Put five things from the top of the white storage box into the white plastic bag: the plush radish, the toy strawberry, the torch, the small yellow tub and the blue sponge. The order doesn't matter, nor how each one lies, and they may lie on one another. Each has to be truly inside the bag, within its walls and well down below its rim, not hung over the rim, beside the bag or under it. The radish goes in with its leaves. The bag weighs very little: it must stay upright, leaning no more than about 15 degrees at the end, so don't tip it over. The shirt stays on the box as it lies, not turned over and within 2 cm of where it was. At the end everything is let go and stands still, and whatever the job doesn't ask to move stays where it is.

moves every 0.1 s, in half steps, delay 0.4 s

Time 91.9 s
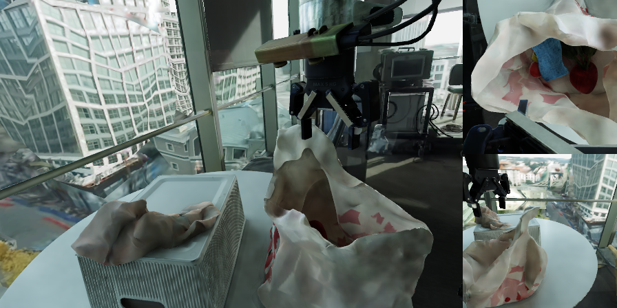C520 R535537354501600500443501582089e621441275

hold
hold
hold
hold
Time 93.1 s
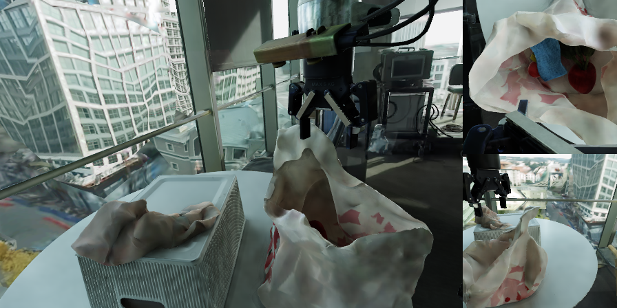C520 R535537355501600500443501582089e620441276

done
